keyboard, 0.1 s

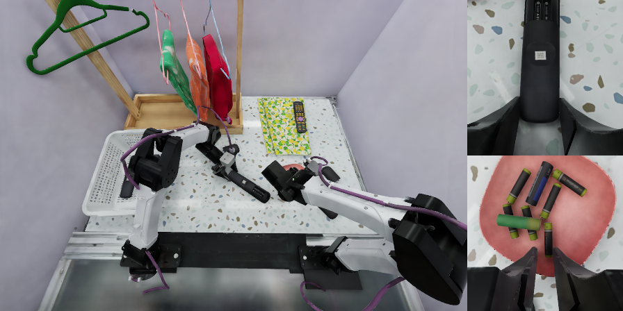R 225 666 219, 44 76 49, 69 7 -72, 17. L -1 684 274, 74 43 -52, -56 -2 -83, 46. Camera 703, 0 88 47, 100 0 0

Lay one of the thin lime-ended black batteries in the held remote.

R> d1 f2 s1 x1 L> x46
